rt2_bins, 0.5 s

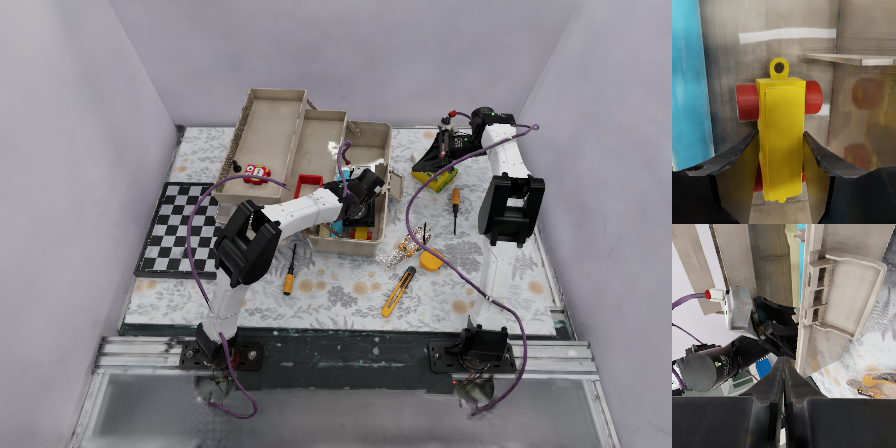R 455 -191 172, 14 90 -42, -6 -41 -91, 0. L 359 -46 46, 51 -18 -84, -11 -98 15, 35. Camera -190 -3 947, 52 3 -86, 1 -100 -2

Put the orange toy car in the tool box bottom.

0 128 128 128 128 128 128 255 128 128 128 128 128 128 255
